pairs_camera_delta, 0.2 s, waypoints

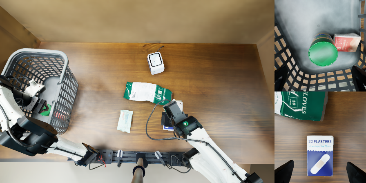R 188 143 802, 4 1 100, 100 7 -4, 89. L -511 72 758, 0 33 94, 94 33 -12, 98. Camera 898, -1 -35 -94

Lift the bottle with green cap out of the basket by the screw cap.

R: position x=+0 y=+0 z=+0 grip=+1 | L: position x=-1 y=+10 z=+12 rotation rx=-2.1 ry=+1.3 rz=-0.5 grip=+1
